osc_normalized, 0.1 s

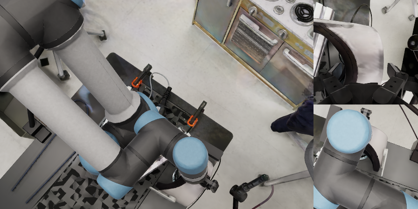R 285 17 151, 18 -6 -98, 93 -32 19, 85. Camera 188 -81 1073, -8 30 -95, 96 27 0

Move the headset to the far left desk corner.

[0.006, -0.002, -0.023, 0.000, 0.000, 0.000, -1.00]
